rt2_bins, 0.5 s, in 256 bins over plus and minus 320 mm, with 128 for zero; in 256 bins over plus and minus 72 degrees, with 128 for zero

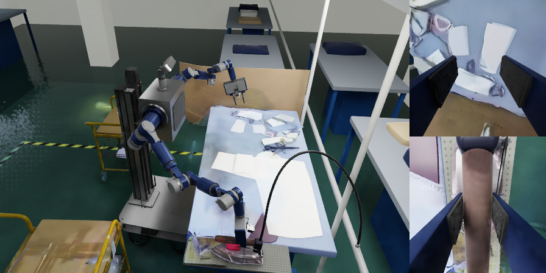R 624 -620 97, 15 1 -99, 11 -99 0, 30. L 458 483 220, 30 4 -95, -94 -14 -30, 53. Base. Head 6 52. Camera 648 -1525 1284, -18 81 -56, 98 22 0

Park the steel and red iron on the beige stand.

0 129 128 126 128 127 128 255 128 128 128 128 128 128 98 128 128 128 128 128
